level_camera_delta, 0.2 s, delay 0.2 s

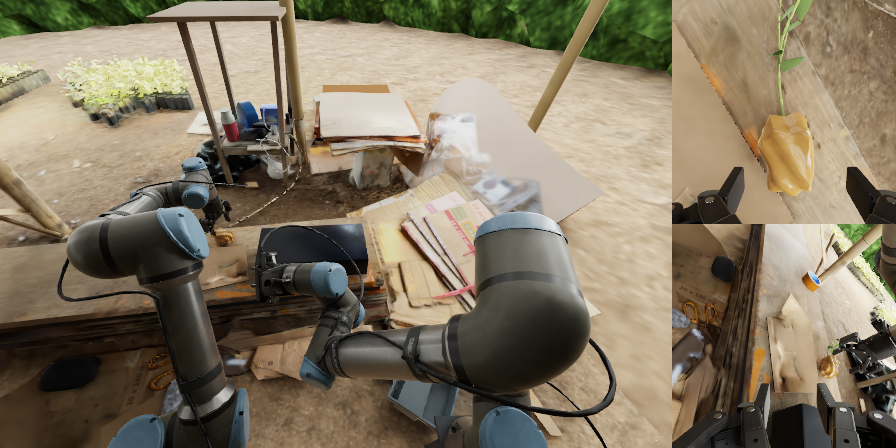R -240 671 442, -76 53 38, -6 -64 76, 45. L -491 827 789, 0 100 0, 40 0 92, 87. Camera 904, 0 71 70, 100 1 0

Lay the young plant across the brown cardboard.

R500500501500500500501 L498541495500500500496
